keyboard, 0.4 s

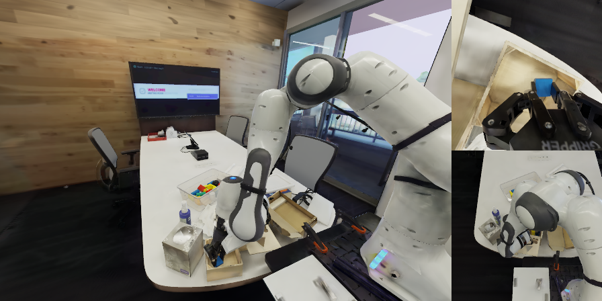R -18 614 457, -13 99 -10, -80 -16 -58, 31. Camera 656, 1 34 94, 100 -2 0

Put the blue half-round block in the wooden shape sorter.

> d4 r88 w6 q1 l1 x10
